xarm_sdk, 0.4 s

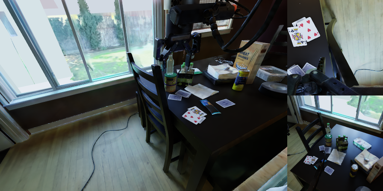R 400 88 316, 8 -4 -100, 17 99 -3, 88. Camera 84 342 462, 78 -31 -54, -41 -91 -8
arm.set_servo_cartesian([399.9, 88.1, 315.7, -178.5, 4.7, 170.3])
arm.set_gripper_position(850)

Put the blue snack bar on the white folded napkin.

arm.set_servo_cartesian([402.9, 59.1, 293.7, -178.5, 4.6, 169.9])
arm.set_gripper_position(655)
